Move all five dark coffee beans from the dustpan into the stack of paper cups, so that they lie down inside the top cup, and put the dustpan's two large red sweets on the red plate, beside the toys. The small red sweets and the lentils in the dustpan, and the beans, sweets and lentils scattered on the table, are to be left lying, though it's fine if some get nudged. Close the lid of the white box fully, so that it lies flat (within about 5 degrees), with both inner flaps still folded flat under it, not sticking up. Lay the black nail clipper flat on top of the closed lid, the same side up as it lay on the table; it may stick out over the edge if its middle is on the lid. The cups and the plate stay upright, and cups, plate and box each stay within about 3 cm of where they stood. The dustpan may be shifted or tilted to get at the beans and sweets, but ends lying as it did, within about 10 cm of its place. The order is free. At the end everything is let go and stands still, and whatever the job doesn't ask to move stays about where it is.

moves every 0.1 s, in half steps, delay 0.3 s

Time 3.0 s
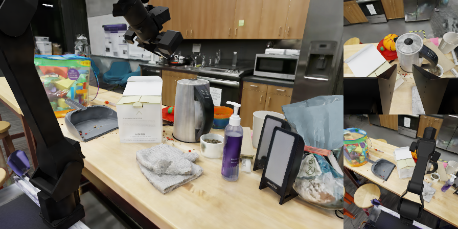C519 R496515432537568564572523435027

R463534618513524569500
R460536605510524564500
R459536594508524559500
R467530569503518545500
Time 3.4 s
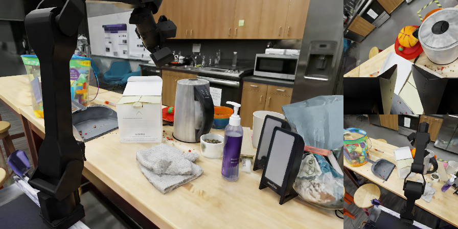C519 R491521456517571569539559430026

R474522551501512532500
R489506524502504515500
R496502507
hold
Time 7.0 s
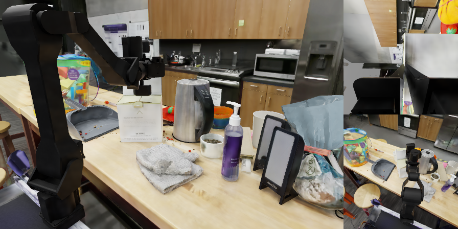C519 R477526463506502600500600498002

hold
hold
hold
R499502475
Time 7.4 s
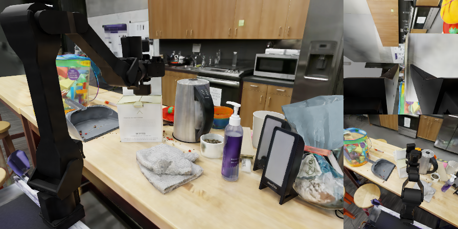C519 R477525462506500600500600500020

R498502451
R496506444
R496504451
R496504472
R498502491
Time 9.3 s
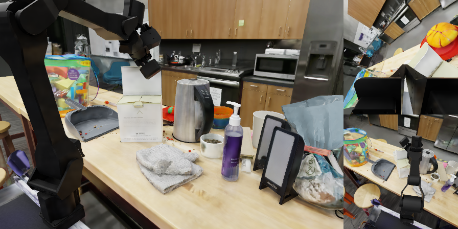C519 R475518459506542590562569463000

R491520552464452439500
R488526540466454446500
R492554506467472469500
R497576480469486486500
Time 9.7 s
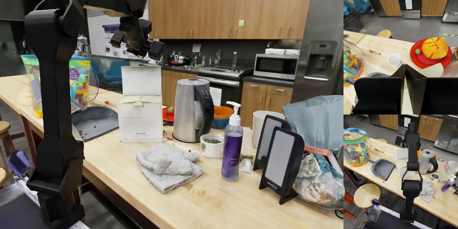C519 R473519468505564576595521476000

R501564440471498500500
R504548409472500502500
R503558401468500503500
R502558409468500501500
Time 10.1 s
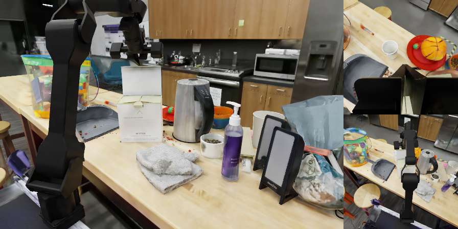C519 R471527469506576564600499493000

R500558431477500501500
R500566446479500500500
R502562465485500500500
R501556477489500501500
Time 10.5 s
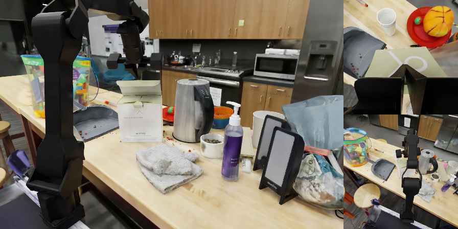C519 R471539450504589545600499493000

R502544488491500502500
R500536494494500500500
R501518498
R500508500
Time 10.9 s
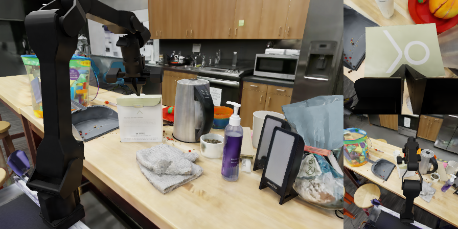C519 R471551443504593536600499493000

hold
hold
hold
hold
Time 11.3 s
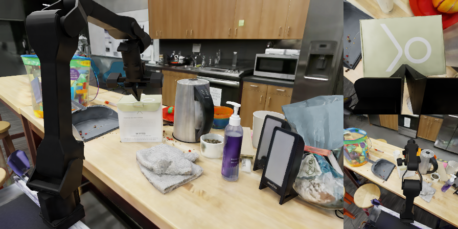C519 R471554442503594535600499493000

hold
hold
R502476501499496498500
R501452502499492498500
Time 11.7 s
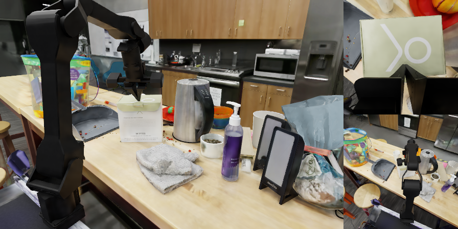C519 R471554442503594535600499493000

R512452514500470485536
R520468525501450475536
R530488532500432466527
R533496537497424462506
R537500538495420461500
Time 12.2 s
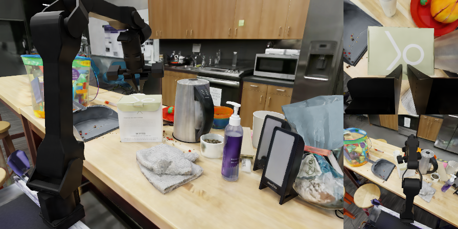C519 R472547444504594535600493507019

R537500538496418459500
R535502536496418459500
R535504536494420458500
R538504534492420458500
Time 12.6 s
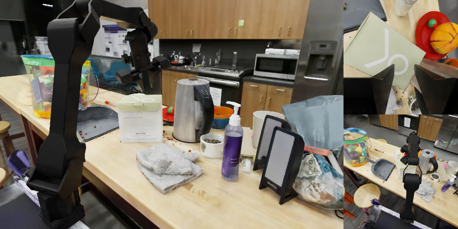C519 R479547452509593536573469561035

R538506534492420458500
R538506532489420459500
R536508532489422459500
R531516524489436467500
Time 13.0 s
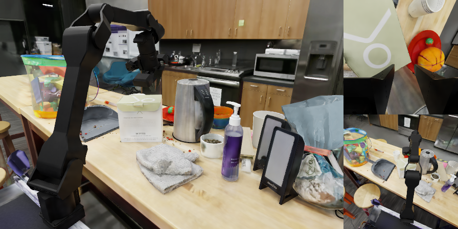C519 R485548457512592538525460588035

R521528519488450476500
R510544509488476490500
R501556502487490500500
R490542491491500503500
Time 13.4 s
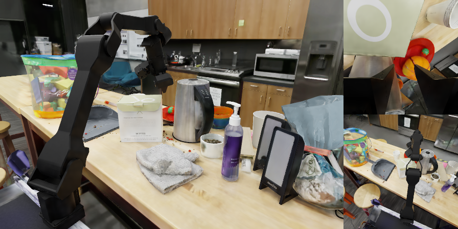C519 R492551462515591538471467590035

R482518482
R477504479
R478502477
R476502476
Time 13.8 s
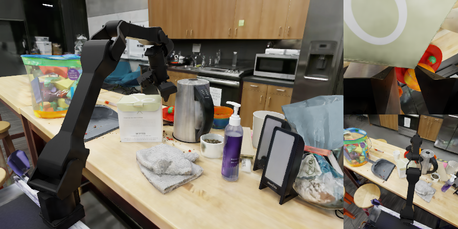C519 R492560461513594532464474590035

R476504476
R486506485
R493506496
R494506498
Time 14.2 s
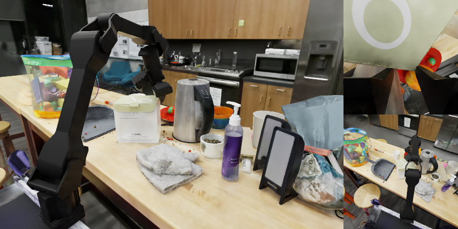C519 R489559457515593533464474589036

R497504497
R497504497
R497504497
R496504499
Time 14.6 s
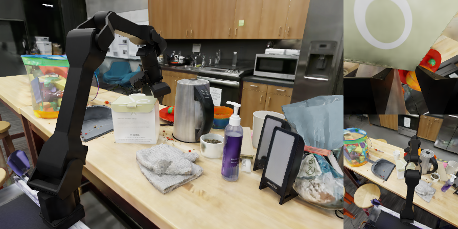C519 R488559456515593534464474589036

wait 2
R510484509
R523468519
R522446523507518504463
R517432522515538506463
R508442521524564518479
R505452526531580522500
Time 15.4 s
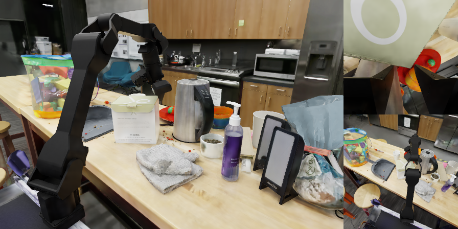C519 R489555459513594533466474590021

R504464528534586527500
R506470529533586531500
R504478528532584533500
R504482528531584534500
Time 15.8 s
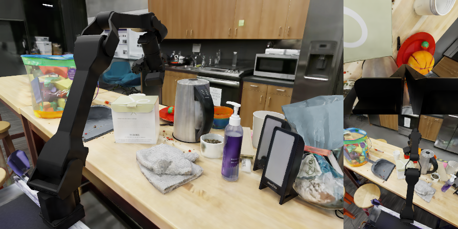C519 R489547464518590539511459590000

R504490528533584537500
R502492530534584539500
R502496530534582539500
R502498528532580541500
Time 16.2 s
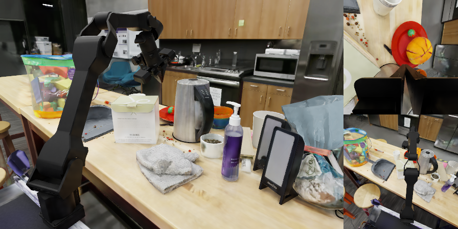C519 R489544470524586545566452557000

R501500525530572538500
R501500523527566535500
R499510523523564534500
R499514523523564534500
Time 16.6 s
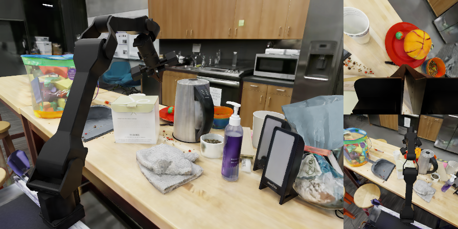C519 R489544477528583548596471494000

R500530521518554530500
R504542520513546527500
R505572518497524516500
R507592512487508509500
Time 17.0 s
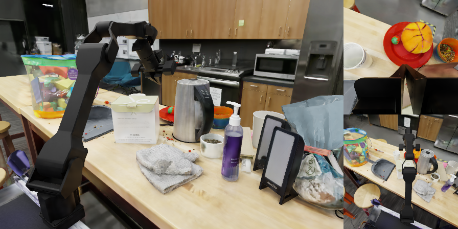C519 R489548481530583547589493456000

R508602509484502506500
R506606508486504506500
R505598504492510506500
R502594499494512505500
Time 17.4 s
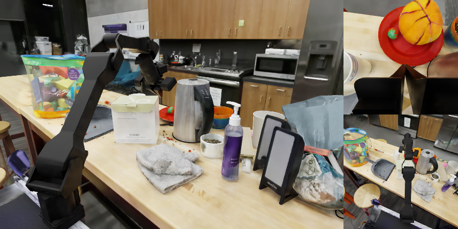C519 R489567484527588538582499443000

R502574501499510502500
R503552503503506497500
R508524509
R515502513
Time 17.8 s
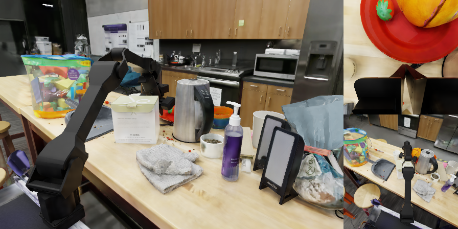C519 R489585483526591532579499438000

R518490516
R519490514
R514492515
R517492513
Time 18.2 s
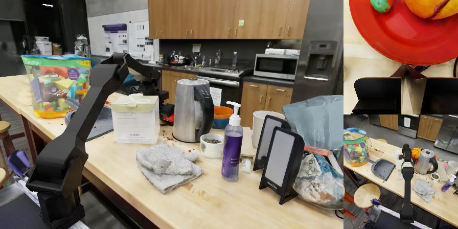C519 R490591485527591532578499437000

R514492508
R507490504
R506492502
R506494502
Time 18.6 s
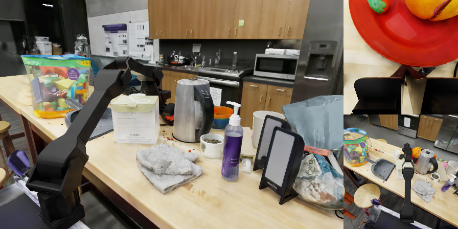C519 R492591487527591532578499437000

R505492504
R505492504
R504496501
R504498499
hold
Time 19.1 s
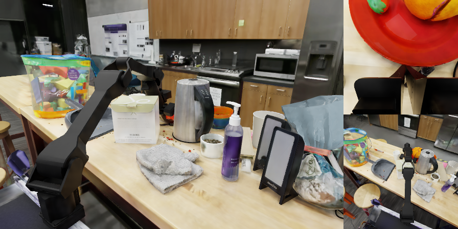C519 R492591487527591532578499437000

hold
hold
hold
R496490493501508498540
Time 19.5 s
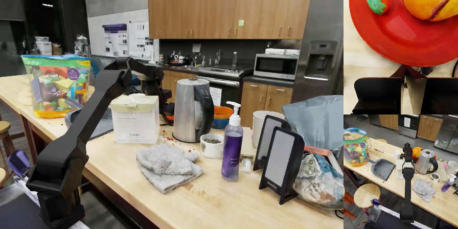C519 R492590487528591532578499437000

R492486483501514498540
R501484484502524494540
R507488490500528494540
R507492496499518496534
R501500498499506498521
hold
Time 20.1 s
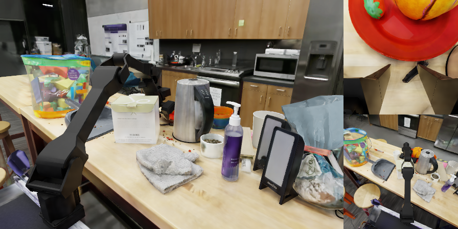C519 R493587485536589529568496427061

hold
hold
hold
R502516494501510504494
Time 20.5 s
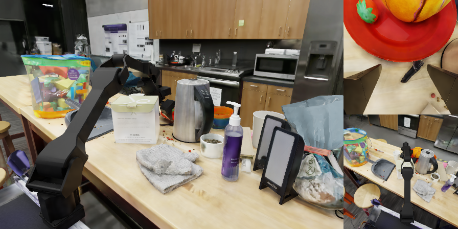C519 R493586485538588527566495425082

R503528490500520508494
R500534494498514506500
R501530498
R502518501
R499506502
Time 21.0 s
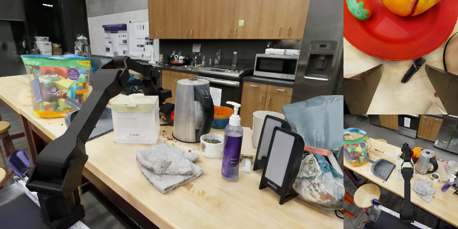C519 R494590484537590524560497420076

R500500500500500500460
R498502499500502500460
R500502500500502500460
R500500500500500500460
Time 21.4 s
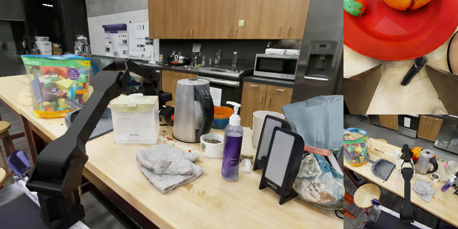C519 R494593484537590524560497420062

R502500499500500500480
R498500499500500500484
R500500500500500500484
R500502500500500500484
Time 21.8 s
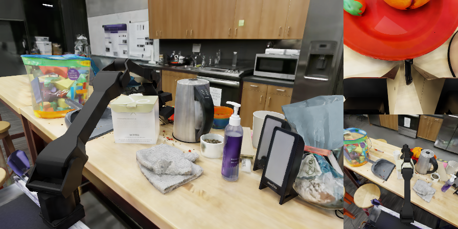C519 R494593484537590524559497420016

R495498496496492501490
R492496493492482500490
R486498492490476499490
R486496492490476499490
R490486493492478500490
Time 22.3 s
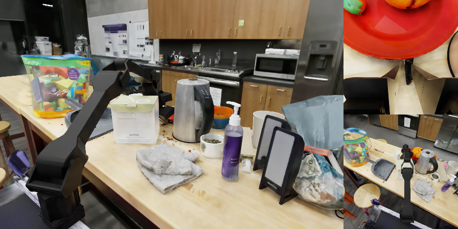C519 R493593483536590523563494423016

R493474494492478500490
R497468497496480501490
R499466498498482501490
R500476500500490500490
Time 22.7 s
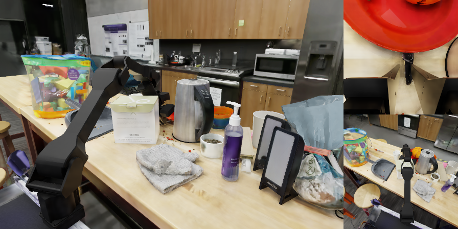C519 R491591481533592522574490433016

R499488502
hold
hold
hold
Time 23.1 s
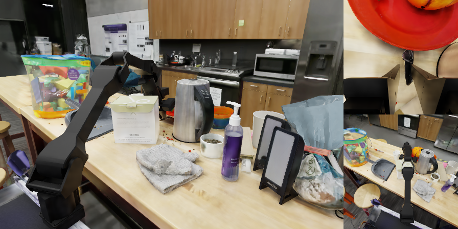C519 R491586481530593523580489441016

hold
R501512502
R501524502
R494530500498494499490
R490524497496490501490
R486512498492482500490
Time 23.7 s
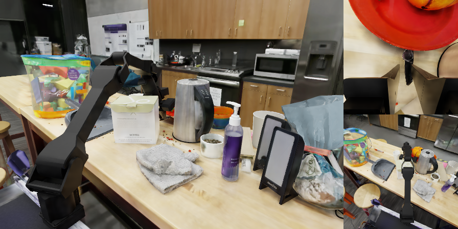C519 R490587481530592524580489441016

R480504498492478498490
R479494500492478498490
R482486499492478498490
R490468499497484497490
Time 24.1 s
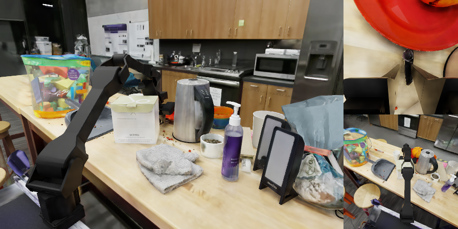C519 R488591481528593523586487450016

R497460497497490497490
R498472499
R500488500
hold
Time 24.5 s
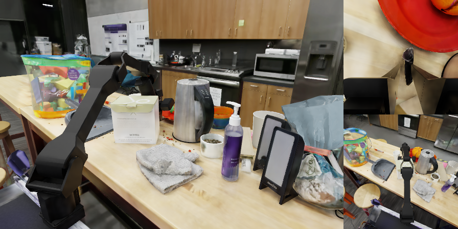C519 R485587481527594523590484460016

hold
hold
hold
R498480501503494497490
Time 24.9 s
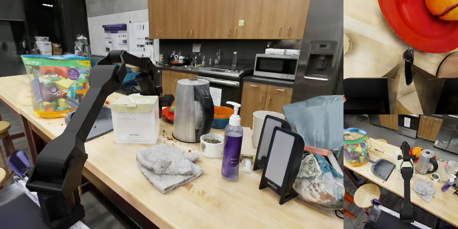C519 R485585481527594523591484461016

R497458503506490495490
R496438501506490493490
R495428496507492492490
R495422490508496494490
R493420488508498494490
R492412483510498495490
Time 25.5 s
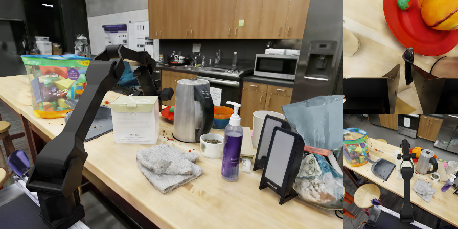C519 R485576481528592527592482466016

R491404481512498495490
R485412473513500500490
R479424465512502502490
R466460440506504508490
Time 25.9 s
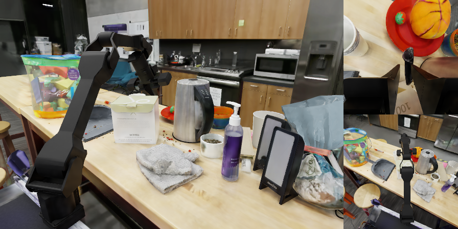C519 R484559479532589534592480466016

R452488417504508516490
R444508400501510519490
R445512396501510519490
R461522422500508513490
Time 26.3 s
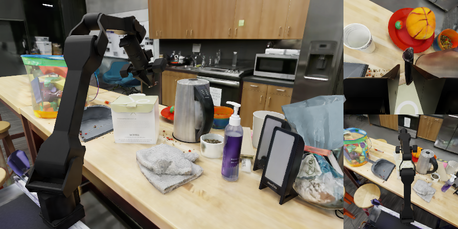C519 R477546467529588538592486463016

R474532448502504509490
R487534475
R493532488
R499518498
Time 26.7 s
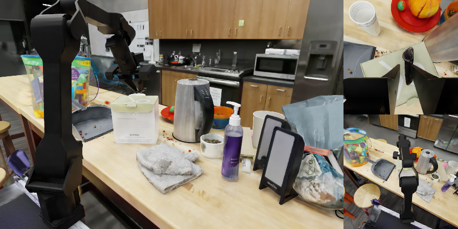C519 R469549452523590538590495457016

R500504500
R498500499500500500517
R500498500500500500517
R500502500500500500516
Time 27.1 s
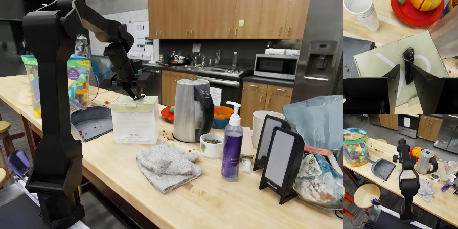C519 R468554449522590538590496457016

hold
hold
hold
hold
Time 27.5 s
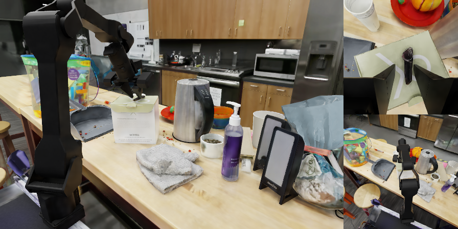C519 R468554450522590538590496457033

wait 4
R496474501498496501500
R491452502496492501500
R461462513490466497484
R433488522483442495484
R405512526477420493500
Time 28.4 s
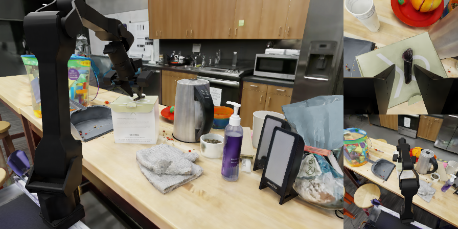C519 R468551450522590538591496458033

R393518524475412493500
R386524518478406496500
R384526511480404498500
R391532503484408499500
